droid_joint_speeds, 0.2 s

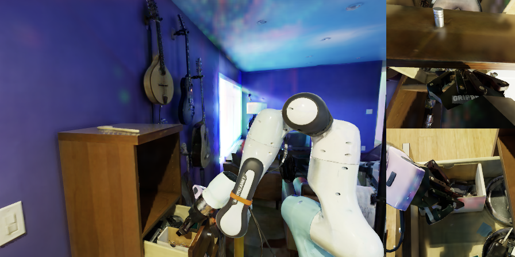R joints 46 -8 -57 -166 -11 201 -6, 490 -34 174, 64 5 -77, -10 99 -2, 9. Camera 119 612 699, 41 -90 -12, -91 -41 -3

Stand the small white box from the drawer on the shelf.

[-0.02, 0.01, 0.01, -0.01, -0.04, 0.02, 0.03, 0.97]
